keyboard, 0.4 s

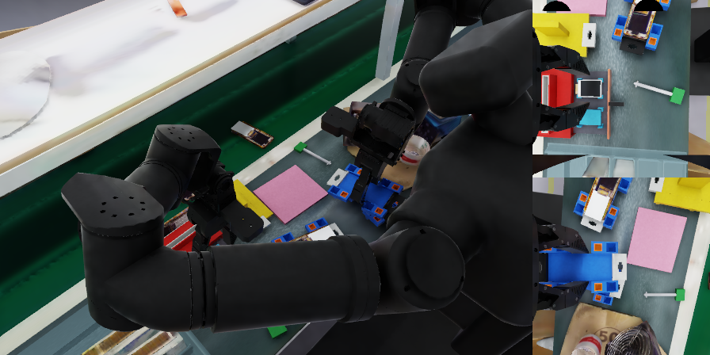R 236 768 605, 5 99 13, 61 -13 78, 54. L -105 800 463, -2 100 2, -72 0 -70, 53. Camera 862, 0 77 64, 100 0 0

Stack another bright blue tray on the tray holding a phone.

R> a80 r4 s51 k7 q33 l5 x13
